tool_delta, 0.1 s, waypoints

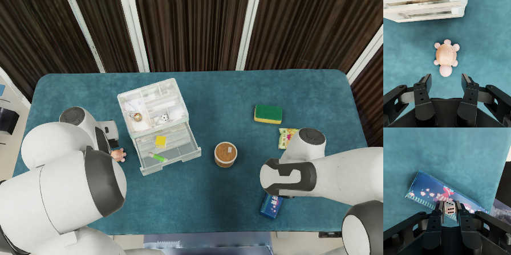R 282 1064 298, -6 98 -17, 13 -16 -98, 18. L -348 1038 437, -3 99 10, 29 11 -95, 50. Camera 1129, -2 89 46, 100 2 0

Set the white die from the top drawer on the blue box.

R500503506500500500483 L500500501499500500499
